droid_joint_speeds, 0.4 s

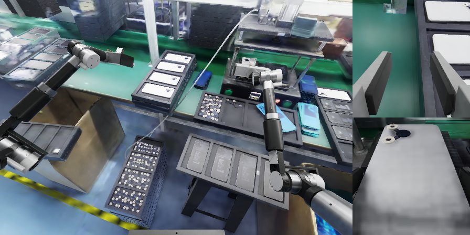R joints 140 -95 -83 -62 -26 47 17, 913 -377 151, 87 -28 -40, -30 -95 1, 74. L joints -138 -77 132 -81 -26 61 -24, 877 230 198, 71 -33 -63, -35 -93 9, 30. Torso joints 492. Base. Head 0 50. Camera 147 -2 652, 65 0 -76, 0 -100 0

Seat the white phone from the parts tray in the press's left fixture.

[0.01, 0.05, -0.07, 0.01, 0.04, 0.02, 0.05, 0.60, 0.00, 0.00, 0.00, 0.00, 0.00, 0.00, 0.00, 0.66, 0.000, 0.000, 0.000, 0.000, 0.00, 0.00]
